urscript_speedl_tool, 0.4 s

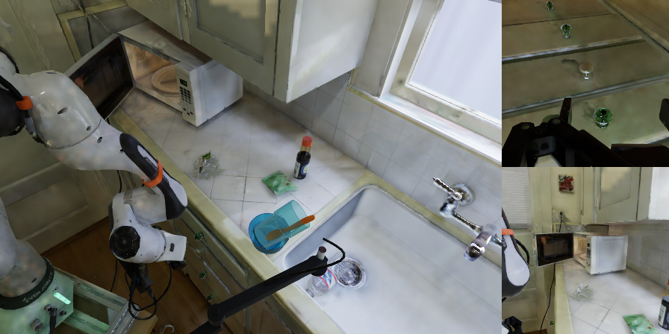R -235 912 527, 9 88 46, -63 -31 71, 86. Camera 827, 1 72 70, 100 -1 0

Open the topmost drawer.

speedl(in_tool([-0.090, -0.001, 0.101, 0.01, -0.08, 0.01]), a=5)
rq_move(116)
